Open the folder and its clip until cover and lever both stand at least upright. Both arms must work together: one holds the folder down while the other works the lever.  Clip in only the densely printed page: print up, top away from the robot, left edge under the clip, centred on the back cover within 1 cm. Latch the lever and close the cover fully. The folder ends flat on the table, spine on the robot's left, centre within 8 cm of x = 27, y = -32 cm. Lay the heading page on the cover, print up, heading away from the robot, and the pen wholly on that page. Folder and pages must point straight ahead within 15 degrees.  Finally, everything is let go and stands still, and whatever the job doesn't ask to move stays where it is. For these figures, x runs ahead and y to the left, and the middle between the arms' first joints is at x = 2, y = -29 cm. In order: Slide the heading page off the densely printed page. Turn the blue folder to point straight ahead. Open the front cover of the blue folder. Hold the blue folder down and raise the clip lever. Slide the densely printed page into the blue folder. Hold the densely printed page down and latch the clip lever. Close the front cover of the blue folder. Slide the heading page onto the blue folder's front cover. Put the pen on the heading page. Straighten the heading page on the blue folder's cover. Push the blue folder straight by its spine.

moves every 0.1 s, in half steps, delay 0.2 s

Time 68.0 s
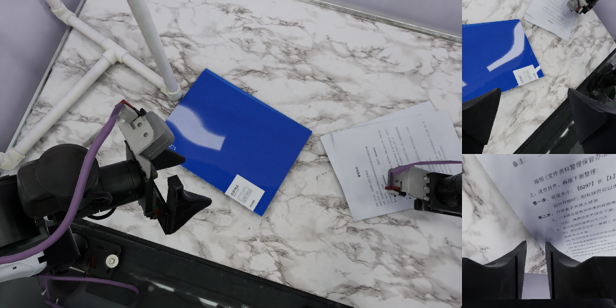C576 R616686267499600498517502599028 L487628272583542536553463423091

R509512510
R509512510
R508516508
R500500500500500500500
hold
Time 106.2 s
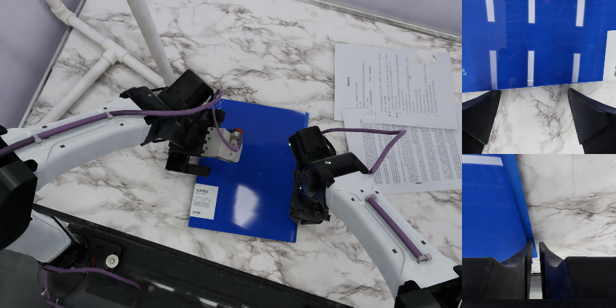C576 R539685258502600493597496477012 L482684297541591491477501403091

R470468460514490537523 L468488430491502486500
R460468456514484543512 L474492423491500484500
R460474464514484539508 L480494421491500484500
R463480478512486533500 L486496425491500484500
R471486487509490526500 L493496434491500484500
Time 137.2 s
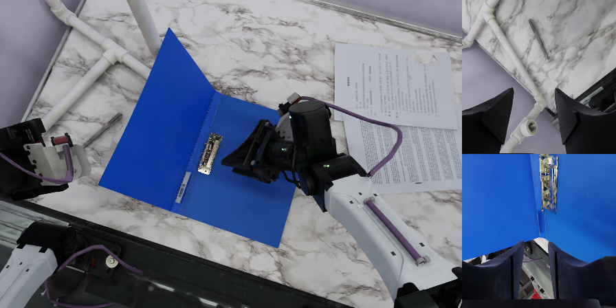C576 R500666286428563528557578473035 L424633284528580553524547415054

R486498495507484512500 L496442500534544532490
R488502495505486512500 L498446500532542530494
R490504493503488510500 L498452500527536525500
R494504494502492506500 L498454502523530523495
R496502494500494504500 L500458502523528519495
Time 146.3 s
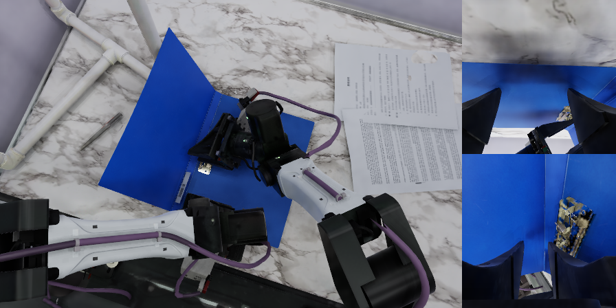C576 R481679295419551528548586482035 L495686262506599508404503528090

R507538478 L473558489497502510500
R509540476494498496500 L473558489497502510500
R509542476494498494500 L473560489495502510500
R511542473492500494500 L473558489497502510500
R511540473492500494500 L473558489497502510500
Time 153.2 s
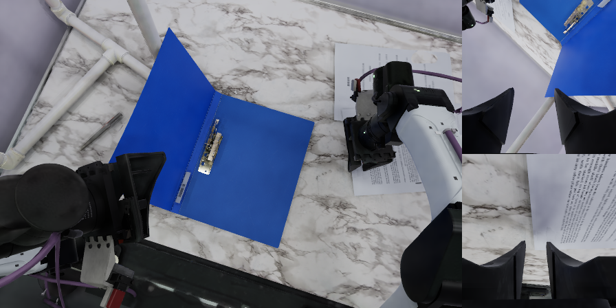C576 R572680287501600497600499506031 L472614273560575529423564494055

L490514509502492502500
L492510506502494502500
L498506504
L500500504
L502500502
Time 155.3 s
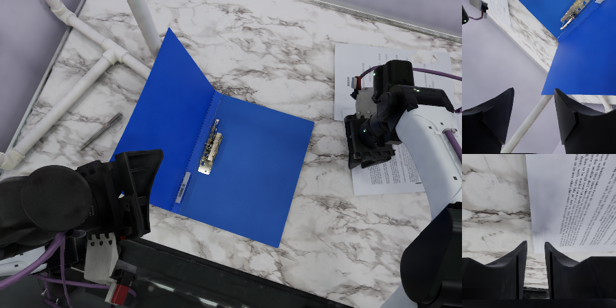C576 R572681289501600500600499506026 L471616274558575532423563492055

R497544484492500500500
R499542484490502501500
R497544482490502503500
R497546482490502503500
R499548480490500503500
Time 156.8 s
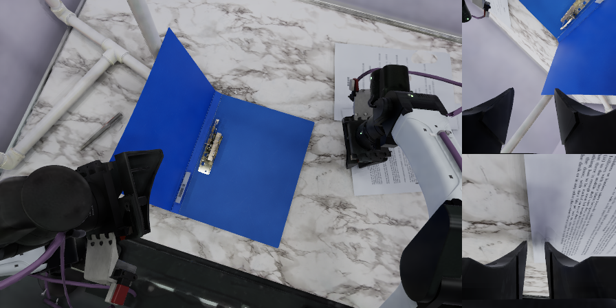C576 R572685290502600503600498506026 L471616274558575532423563492055

R499546476486502501500
R499546476486502501500
R499544476486500501500
R499538478488500501500
R500500500500500500500
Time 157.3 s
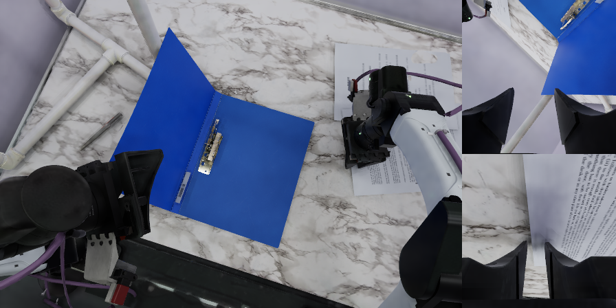C576 R572687290502600502600498506026 L471616274558575532423563492055

hold
R500498500
hold
R500496500
R500494500
R500492500
R500490500
R500488500
R500488500
R500488500500500500473
R500488502500500500473
R498490502500500502484
R502490502500500500492
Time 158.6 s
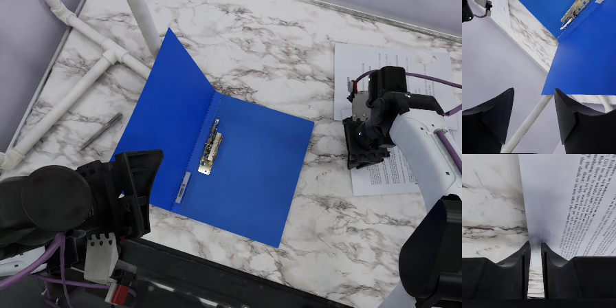C576 R572686290501600501600499506008 L471616274558575532423563492055

R502492504502500500492
R502492504502500498492
R502494502
R502494502
R500496502
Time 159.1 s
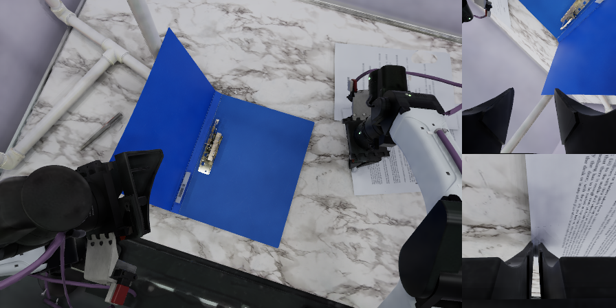C576 R572686290501600502600499506008 L471616274558575532423563492055

R500496502
R500494502
R500492502
R500484502
R500476500
R500476500
R500478498
R500482498
R500484500
R500486500
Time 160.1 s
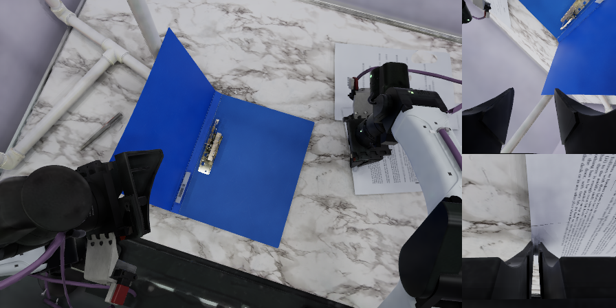C576 R572684290501600501600499506008 L471616274558575532423563492055

R500486502
R500488502
R500488502
R500492502
hold
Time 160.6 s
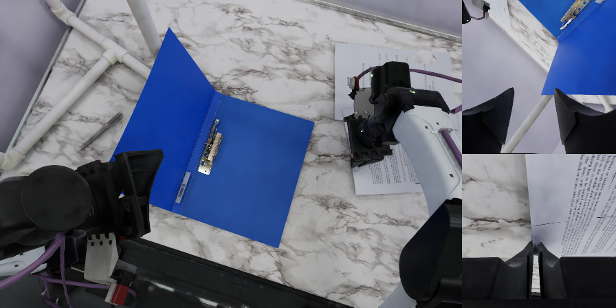C576 R572682290501600502600499506008 L471616274558575532423563492055

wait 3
R498500496
R493498490
R483494479500496500492
R472490467
R461494448498492500492
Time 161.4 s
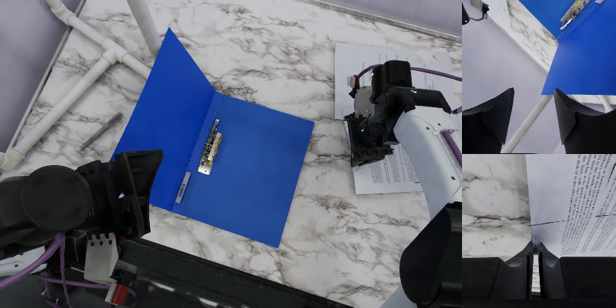C576 R571681290502600503600498507008 L471616274558575532423563492055

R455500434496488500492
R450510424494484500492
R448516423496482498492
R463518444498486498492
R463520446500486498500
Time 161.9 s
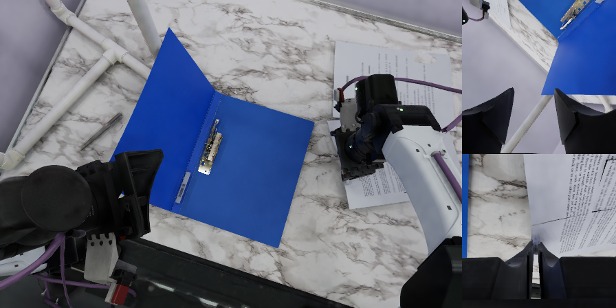C576 R562678279501600502599499517000 L471616274558575532423563492055

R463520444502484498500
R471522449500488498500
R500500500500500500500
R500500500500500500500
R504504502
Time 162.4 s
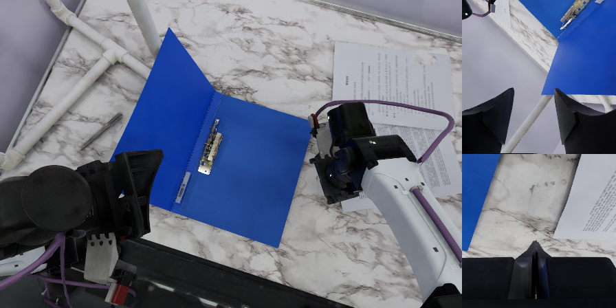C576 R554678269502600502596498527000 L471616274558575532423563492055

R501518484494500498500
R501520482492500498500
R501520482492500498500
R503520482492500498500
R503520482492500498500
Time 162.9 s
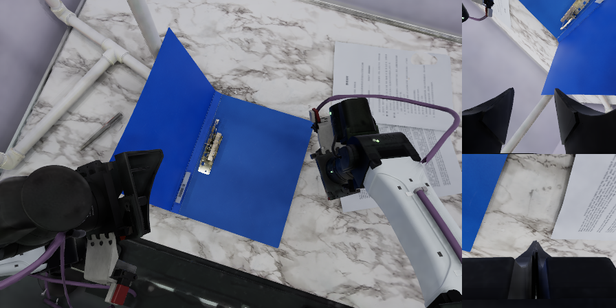C576 R555676271501600505596497526000 L471616274558575532423563492055

R503518484492500500500
R501514490
R502510496
R502508498
R500508498
R500508498
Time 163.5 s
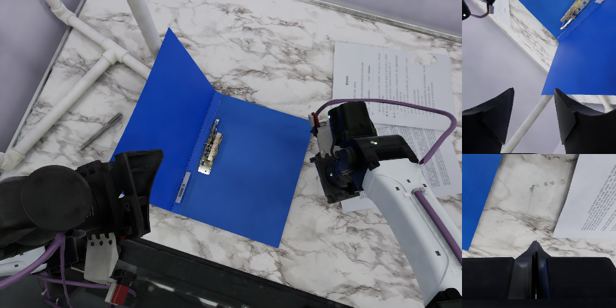C576 R555677269502600502596498526000 L471616274558575532423563492055

R500506500
R500506500
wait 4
R504502506500502500514
R509506510500504500509
R517514517496508500518
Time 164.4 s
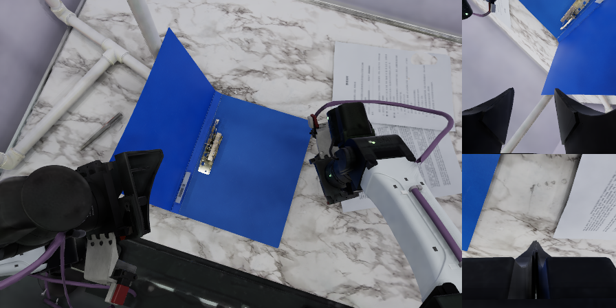C576 R555678269502600501596498526001 L471616274558575532423563492055

R523516523496510500509
R521510527498508500508
R518502531500506500512
R514496533502506502511
R512498531502504502508
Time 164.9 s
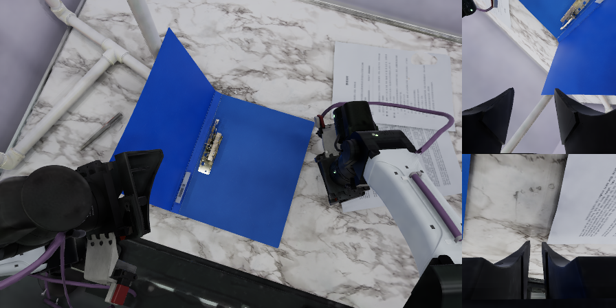C576 R559683270502600495598499521022 L471616274558575532423563492055

R511500523500504500500
R509498520
R509496522500504500500
R511496523
R509494522
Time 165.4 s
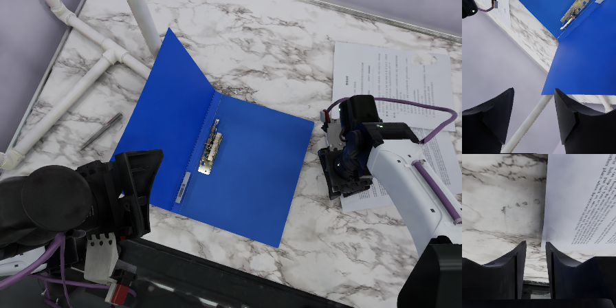C576 R561685273502600494598499518029 L471616274558575532423563492055

R507492516
R503490514
R501488514
R501488514
R501490510
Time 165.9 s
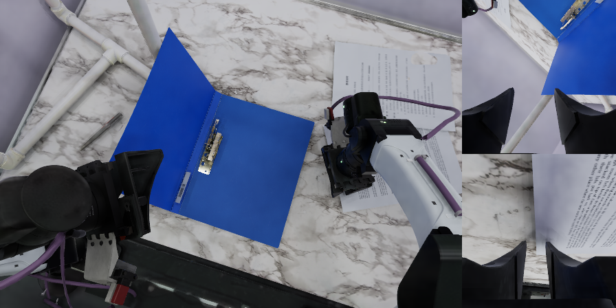C576 R563685274502600494599499516029 L471616274558575532423563492055

R500494502
R500498496
R500498494
R500498496
hold
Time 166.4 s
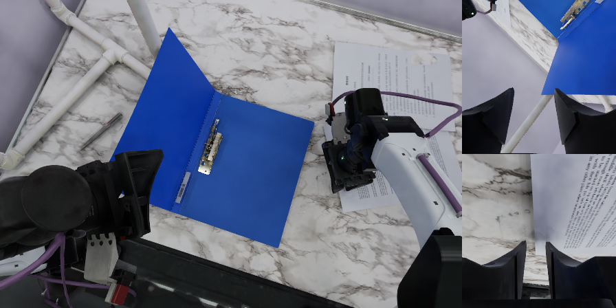C576 R563684276502600496599499516029 L471616274558575532423563492055

hold
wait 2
R500498506502502500500
R501498512
R501498518504504502500
R501500520506504502500
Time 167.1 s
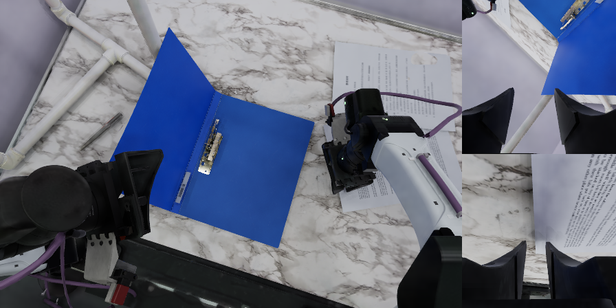C576 R563684276502600495599499517029 L471616274558575532423563492055

R501504512
R498510508
R498514508
R500520508
R500524506
R500522506
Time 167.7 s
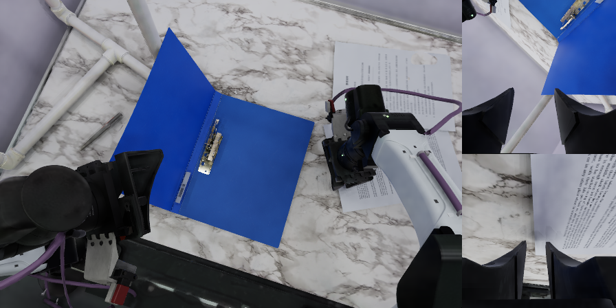C576 R562684277501600496599499516029 L471616274558575532423563492055

R500520506
R500518502
R500516500
R500516498
R500514496
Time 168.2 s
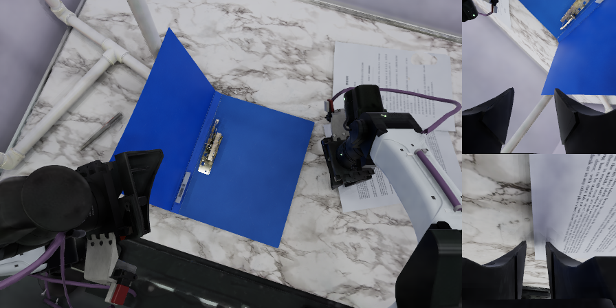C576 R562685279501600497599499516029 L471616274558575532423563492055

R500514496
R500514496
R500512494
R500506498
hold
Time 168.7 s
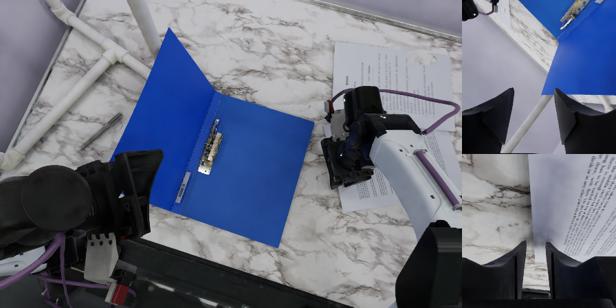C576 R562686278501600498599499516029 L471616274558575532423563492055

hold
hold
R500502498500502500471
R500502498500502500471
R494502498500500502481
R500502498500500500492
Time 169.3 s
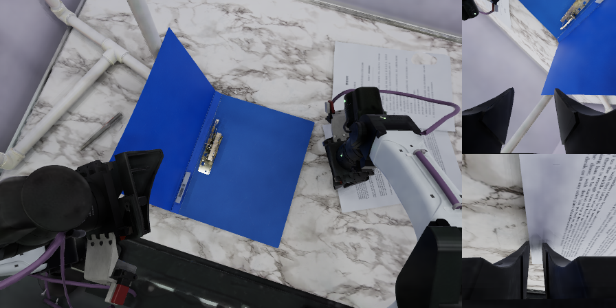C576 R563687278501600498599499515014 L471616274558575532423563492055

R500500500500500500492
R502500498500500500492
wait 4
R500498498
hold
R500488500
R500478500
R500476500
R500476500
R500476502
R500476502
R500476502
R502476502
R500476502
R500476502
R500476502
R500476502
R498472500
R496470496500498498492
R489462491502496498492
R483454483
R472448471502492500492
R466444462502488498492
R459448452502484498492
R453454444504480498492
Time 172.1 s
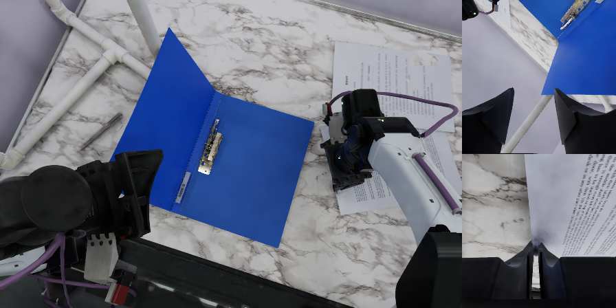C576 R560685275500600497598500518008 L471616274558575532423563492055

R451462436502478498492
R449466437504476500492
R449468443506476500492
R449470443506476500492
R447472445508476500492
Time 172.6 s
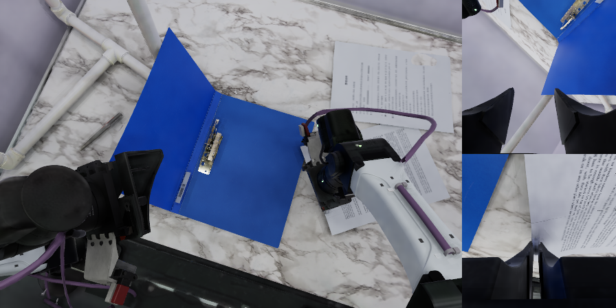C576 R550682263501600495595500532008 L471616274558575532423563492055

R447472445508476500492
R449474449508476500492
R450476455508476502492
R452478468508472502492
R453480476506468502492
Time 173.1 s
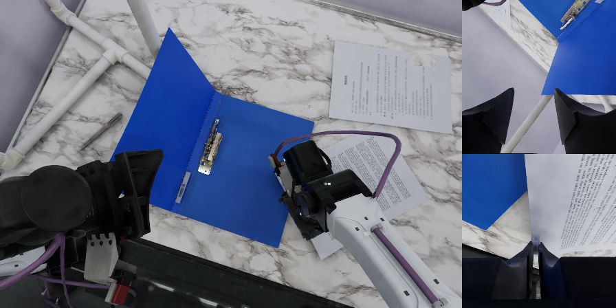C576 R541681251502600495588501547008 L471616274558575532423563492055

R451480487506464502492
R453482490506460502492
R454482492506456502492
R454482496506454502492
R452482500506452502492
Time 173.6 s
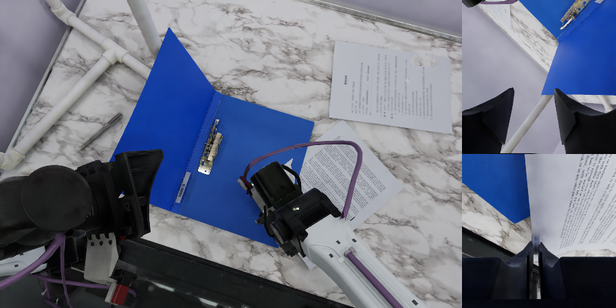C576 R532680245503600496577501563008 L471616274558575532423563492055

R450484505506452502492
R451486515506452502492
R453486524506454504492
R463484528506464504492
R470484532508468504492
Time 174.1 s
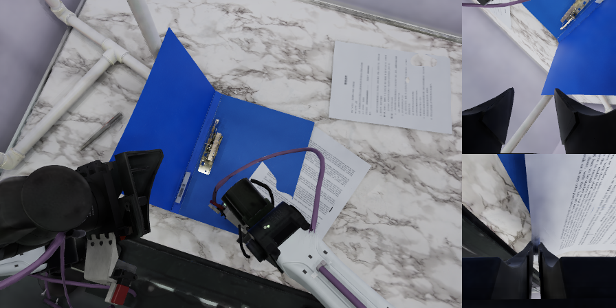C576 R524681242504600496556501583008 L471616274558575532423563492055

R471484530508470504492
R469486530506470504492
R472486532506472504492
R472486532506472504492
R472486532508472504492
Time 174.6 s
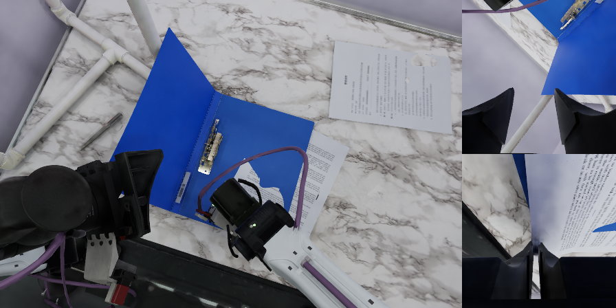C576 R522682244504600496544502590008 L471616274558575532423563492055

R473484527508476504492
R475482525508480504492
R479480523506486504492
R481480521506488504492
R483480519506490504492
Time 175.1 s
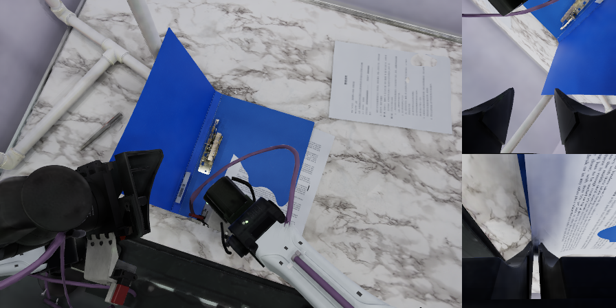C576 R520683246504600496536502593008 L471616274558575532423563492055

R485480517506492504492
R487482513506494502492
R492488506504496500492
R498494502
R502496500
